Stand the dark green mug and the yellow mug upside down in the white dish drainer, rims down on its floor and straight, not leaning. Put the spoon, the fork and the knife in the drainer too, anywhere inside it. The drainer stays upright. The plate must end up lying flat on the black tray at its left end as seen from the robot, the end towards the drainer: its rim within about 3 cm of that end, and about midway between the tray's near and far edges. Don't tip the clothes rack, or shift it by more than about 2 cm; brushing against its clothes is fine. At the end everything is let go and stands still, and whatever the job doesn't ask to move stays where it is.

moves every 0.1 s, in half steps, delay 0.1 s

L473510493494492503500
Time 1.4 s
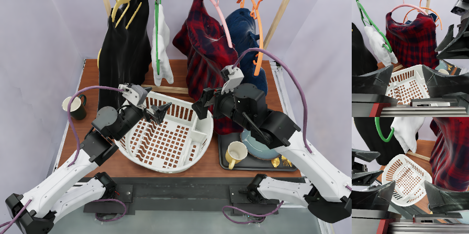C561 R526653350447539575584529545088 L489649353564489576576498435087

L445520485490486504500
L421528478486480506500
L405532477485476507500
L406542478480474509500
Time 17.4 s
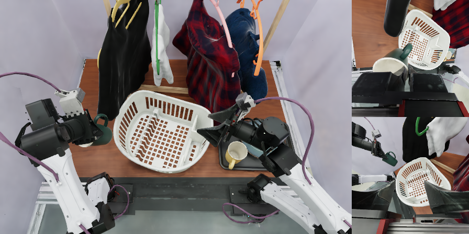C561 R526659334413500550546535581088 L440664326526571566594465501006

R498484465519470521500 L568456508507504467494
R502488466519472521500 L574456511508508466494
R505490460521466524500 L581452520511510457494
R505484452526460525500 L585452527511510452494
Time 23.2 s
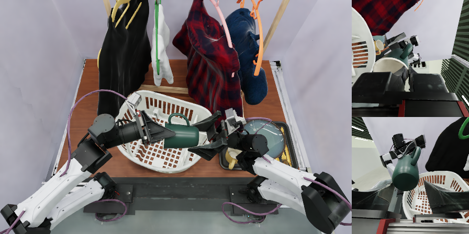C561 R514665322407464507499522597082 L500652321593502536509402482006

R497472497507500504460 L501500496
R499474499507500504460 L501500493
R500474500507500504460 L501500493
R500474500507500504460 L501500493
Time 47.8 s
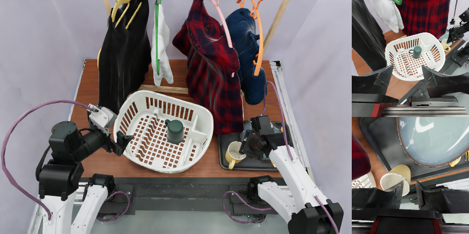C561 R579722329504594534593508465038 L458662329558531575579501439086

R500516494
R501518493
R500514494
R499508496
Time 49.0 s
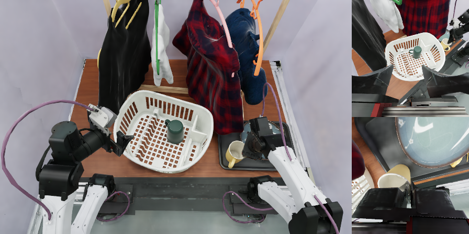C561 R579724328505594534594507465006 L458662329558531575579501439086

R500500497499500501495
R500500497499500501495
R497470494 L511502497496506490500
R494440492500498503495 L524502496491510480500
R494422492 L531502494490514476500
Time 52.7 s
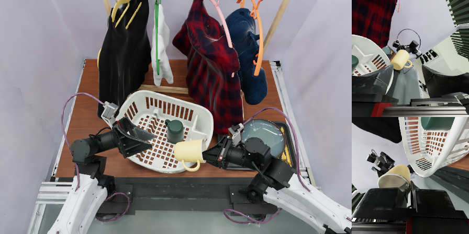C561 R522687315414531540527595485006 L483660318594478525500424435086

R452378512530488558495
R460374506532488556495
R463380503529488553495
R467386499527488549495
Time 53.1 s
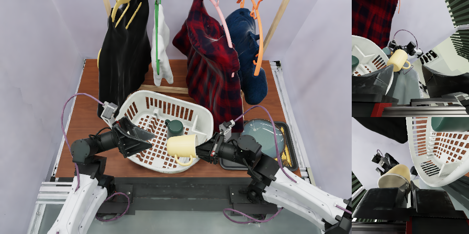C561 R516685319410521539517598488006 L483660319594477526500424435086

R472394497526488545495
R476400496526488542495
R477402495524490541495
R480400495526490542495
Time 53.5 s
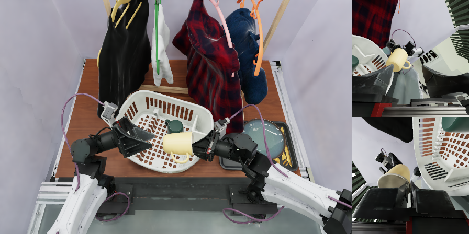C561 R512684321409514538512599491006 L483660319594478526500424435086

R484402493523492539495
R491406492523492537495
R496408487520492534495
R497410486520492531495
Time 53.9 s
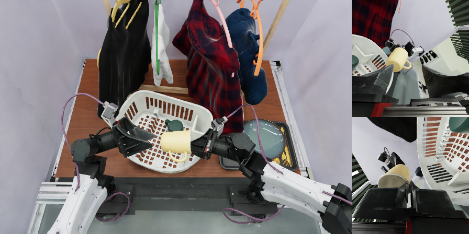C561 R510682322408509537507599493006 L483660319594478526500423436086

R497416489519494530495
R497420489517494528495
R498422490519494527495
R500432492517496522495
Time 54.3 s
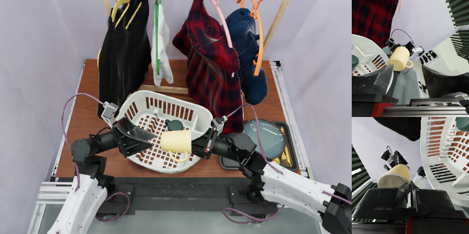C561 R510679321407505536503600495006 L483660319594478526500423436086

R500442494514498520495
R501452499513500515495
R501460501509500511495
R501470501507500507495
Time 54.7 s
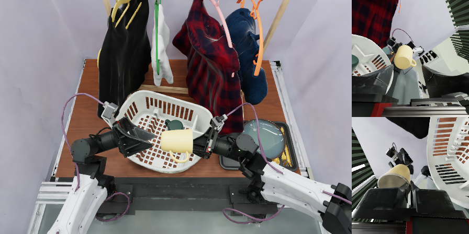C561 R509675320406497534497600499006 L483660319594478526500423436086

R500480503
R501488504
R501496504
R501504504
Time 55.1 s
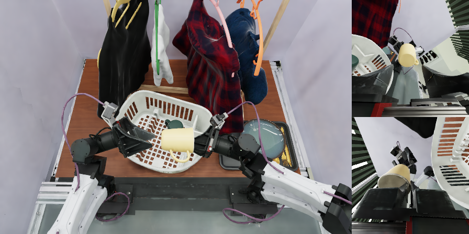C561 R509671319406493533493600502006 L483660319594478526500423436086

R500506503
R499506501
R499506501
R499506501
R499508501
R499508501
R499508501
R499508501
R500506500
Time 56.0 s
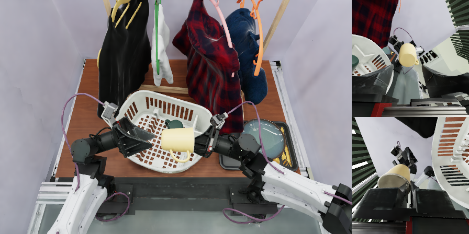C561 R509671319406493533493600502006 L483660319594478526500423436086

R500504500
hold
hold
hold
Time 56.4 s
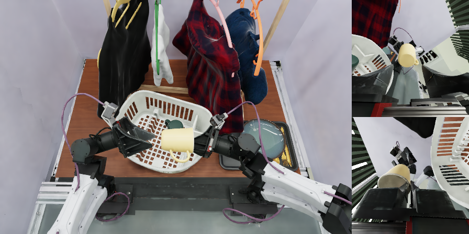C561 R509671319406494533494600501006 L483660319594478526500424436086

hold
L509504508489494500500
L516510515476490502500
L524508512469490500500
L524508515466488500500
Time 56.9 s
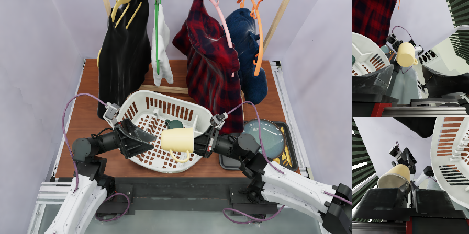C561 R509671319406494533494600501006 L484660317594479525499422437086

L517512520472488500500
L506512523482486502500
L510508530490484502500
L519500530494484500500
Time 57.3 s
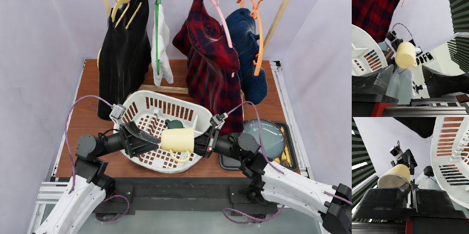C561 R509671319406494533494600501006 L488661317594483528500415448086

L527496524499486499500
L533498524499488499500
L529498525499486499500
L526496525501486499500
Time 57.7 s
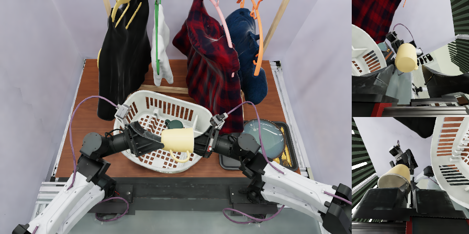C561 R509671319406494533494600501006 L492661317594484529501414450086

L519492524503488497500
L516488518503490497500
L514486514504492496500
L516482510507494496500
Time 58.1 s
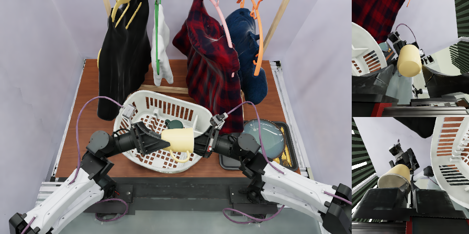C561 R509671319406494533494600501006 L496663319594486531503412452086

L514482508507496496500
L510482510506496494500
L504480510506494494500
L500478508507494493500
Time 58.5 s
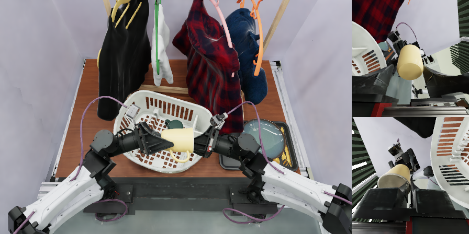C561 R509671319406494533494600501006 L499664319594487531504412452086

L499478507507494493500
L499480507507496493500
L499480507507496493500
L499482504506498494500
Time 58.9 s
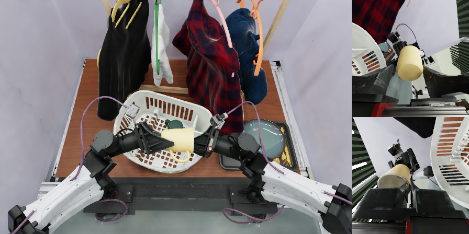C561 R509671319406494533494600501006 L499663319594486532503412452086

L499486504
L500492503
hold
hold
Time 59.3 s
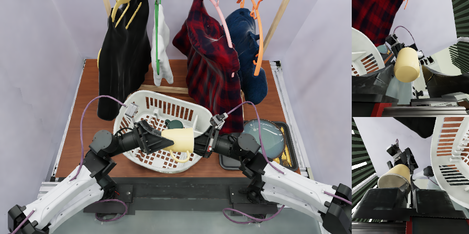C561 R509671319406494533494600501006 L499661319593483532502414450086

hold
hold
hold
L500502500499500501460
L500502500499500501460
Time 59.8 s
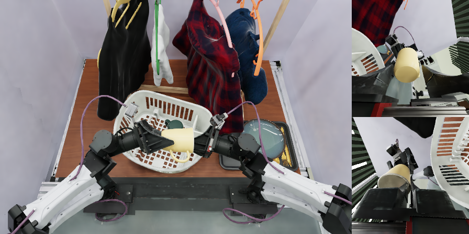C561 R509671319406494533494600501006 L499661320593483532502414449080

L500504500499500501460
L499502499500500500460
L499502499500500500460
L499502499500500500460
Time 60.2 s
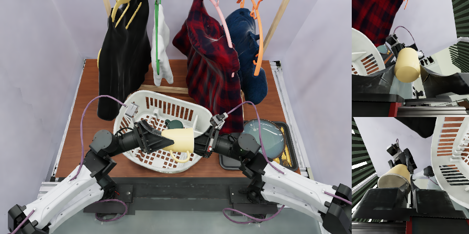C561 R509671319406494533494600501006 L499661320593483532502414450071

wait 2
L500504500
L500504500
L500504500
L500504500
L501504501
L501504501
L500504500
hold
R500502500500500500536
R500502500500500500536 L501504501
R499504501499500499531 L501504501
R497518503494500494500 L499494499
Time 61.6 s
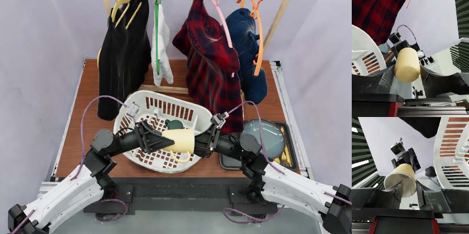C561 R510669319406490533491600504040 L499663320593486533504413452071

R497520503494500494500 L499492499
R497518503494500494500 L499492499
R497518503494500494500 L499492499
R528516503494500494500 L493494496503502497490
R558514504 L487494493
R558516504496502496500 L486492492501504499490
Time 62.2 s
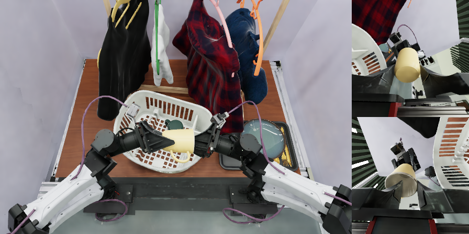C561 R511669320406492533492600503041 L499663320593486533504413452071

R569518489500498492500 L482492490
R569532481497494483500 L483502492
R551546482494494480500 L486506494496504501490
R545560480493498465500 L484504490499506501490
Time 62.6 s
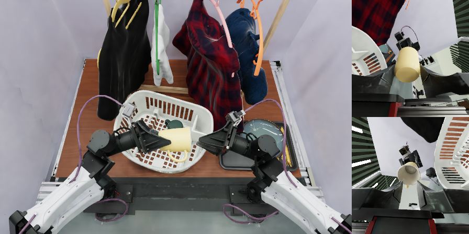C561 R522665320408487536489599508042 L497662320593484532503414450071

R534566466495494453500 L483504486500506503490
R545562463499498443500 L489510489506514514490
R553560465505504441500 L494518489512520523490
R555574464504504436500 L503524494516526532490
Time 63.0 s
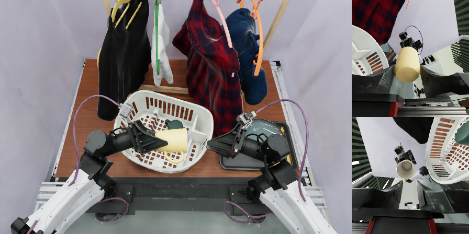C561 R531667318408501540506599511042 L494664319594486530504415448071

R556584460501504434500 L507518496519530538490
R559584460499504432500 L508508497524532538490
R560580458501502434500 L506504494527534538490
R563576461502502435500 L504510493527534538490
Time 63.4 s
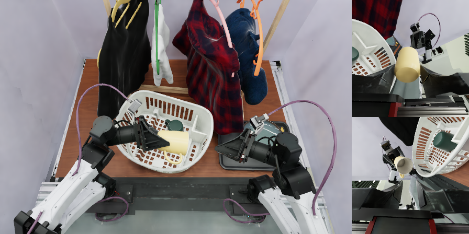C561 R539671315415522547533593516042 L495669322598503520514420442071

R563576467499502435500 L501512490526534539490
R563574472499504435500 L498516490524536538490
R563570475499502435500 L496520487523538539490
R565566482501502436500 L493522485520540539490
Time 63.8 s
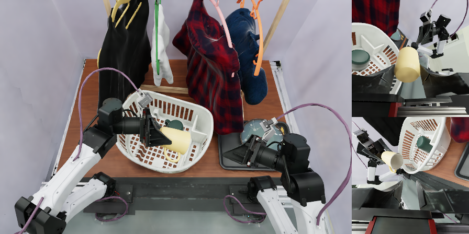C561 R546675312425539553555582518042 L496670325598517511520430431071

R568558491502504435500 L488520480519542541490
R568554502502504435492 L486518478517544539490
R569550509502504435492 L481518476517546539490
R571544525504506436489 L476518479515546539490
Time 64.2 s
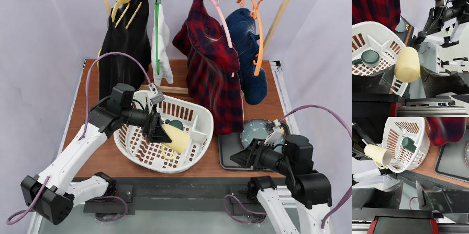C561 R555680312441556559577560520037 L497673329592539499522446419071

R574540539505510435494 L471518478513546541490
R578538552504508433490 L467516479512544539490
R581536557505508432493 L466514478512544539490
R590540560502508438487 L466512478507540535490
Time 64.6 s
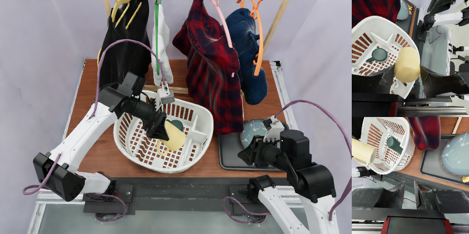C561 R563683317459567562590538520026 L495677334581557490516460410071

R594544556502508443491 L470510479506538534490
R590544549501506450494 L473508476502532530490
R581554537495500459493 L477508475502528527490
R577570527487496465494 L480510478503524525490
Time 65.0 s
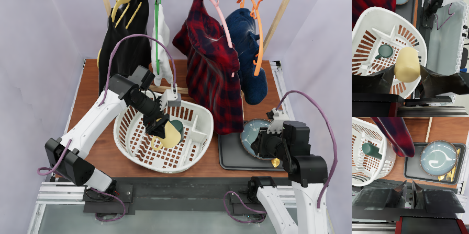C561 R576687326482572567598515511015 L493680337569571485508471405071

R579578525481498470500 L481512479503522525490
R554564516484494479500 L486506478500518520490
R545562516486488486500 L490512479500516520490
R547564518484490490500 L493518479503514520490
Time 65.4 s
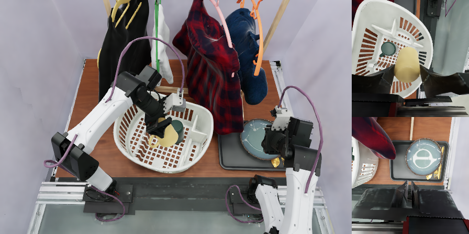C561 R588694330496577564600502504009 L492683339560579485503479402071

R561572521483494492500 L496526482507514521490
R545564514483494495500 L497520480503512517490
R541562518484492496500 L501534482506510517490
R543558525486492497500 L504550482509508520490
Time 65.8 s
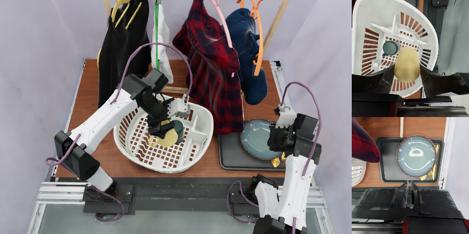C561 R598701334501581559600498501009 L493686339553584489499487401071

R554566531484496499500 L510566479512508523490
R543560519484498502500 L504544479509506517490
R540560519486496500491 L505542480510502513490
R541556524487496502491 L507544479511500511490
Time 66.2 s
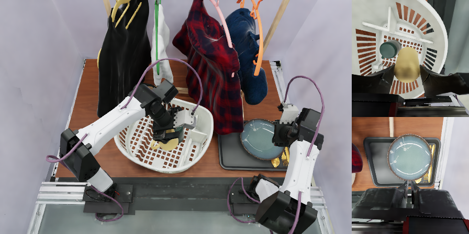C561 R606708339503585553600497500007 L496696338544589492493494400071

R553558532487498502500 L511560472514502514490
R538550524487498502500 L507538470509500511490
R541544529487498502500 L503532475507500507490
R547530538493500499500 L498532479506498506490
